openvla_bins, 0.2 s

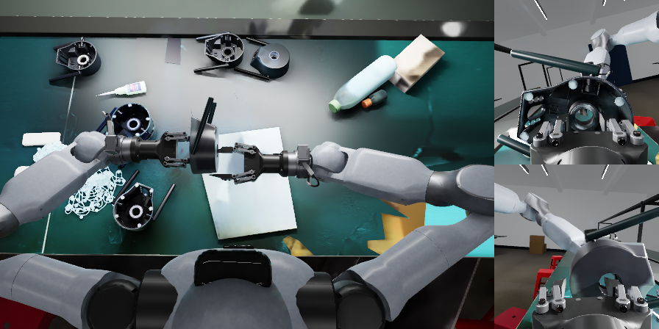R -87 -3 928, -100 -1 0, 1 -97 23, 59. L -102 -37 938, 100 1 -1, -1 99 -12, 45. Camera 1156, 1 -31 -95

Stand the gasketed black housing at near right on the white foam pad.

128 128 127 129 128 128 172 128 128 128 128 128 128 0
